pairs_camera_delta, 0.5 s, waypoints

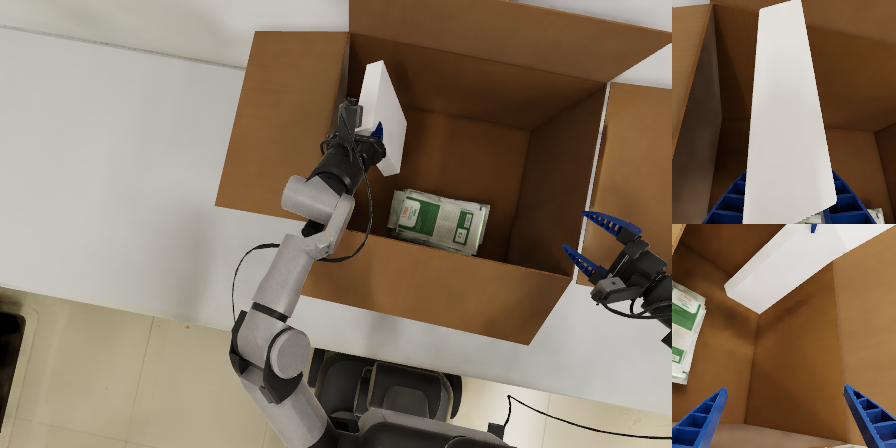R 481 16 936, -59 -59 55, 4 -71 -71, 90. L 73 -212 1033, 38 -64 67, 92 18 -35, 37. Camera 1450, -2 -8 -100

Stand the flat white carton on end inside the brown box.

R: position x=+0 y=+0 z=+0 grip=+1 | L: position x=+1 y=+1 z=+91 rotation rx=+1.9 ry=-5.5 rz=+0.2 grip=-37
